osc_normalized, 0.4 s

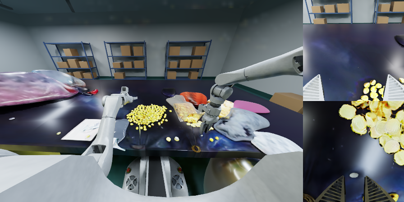R 209 -376 46, 0 0 -100, 30 -95 0, 36. L 521 230 189, 92 -1 -40, -1 -100 -1, 119. Base. Camera -244 24 566, 88 -1 -48, -1 -100 -1

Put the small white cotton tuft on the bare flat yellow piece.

[0.000, 0.002, -0.152, 0.001, 0.004, -0.001, 0.41, 0.000, 0.000, 0.000, 0.000, 0.000, 0.000, -0.98, 0.000, 0.000, 0.000]
